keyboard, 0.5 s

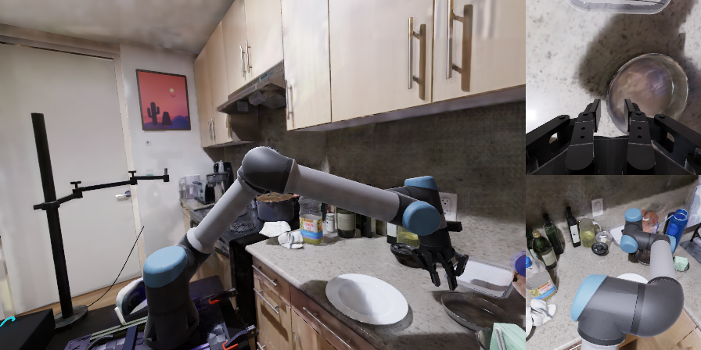R 498 399 573, 11 98 -19, 49 -22 -84, 28. Camera 468, -1 10 99, 100 6 0

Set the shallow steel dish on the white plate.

> a2 f40 s5
